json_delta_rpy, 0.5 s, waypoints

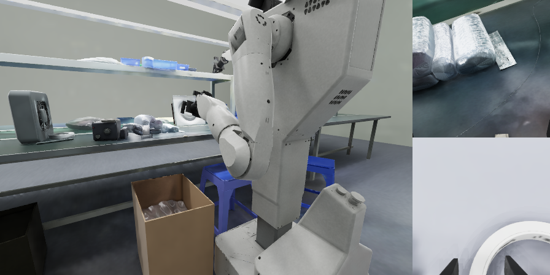R 1005 -253 493, 83 10 -55, 11 -99 0, 31. L 443 259 144, 94 3 -35, -8 -95 -30, 90. Camera -498 652 206, 86 -47 -20, -48 -88 0

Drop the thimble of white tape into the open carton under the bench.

{"right": {"position": {"x": -49.1, "y": 3.8, "z": 85.0}, "rotation": {"roll": -0.2, "pitch": 0.3, "yaw": -0.2}, "grip": 0.90}}
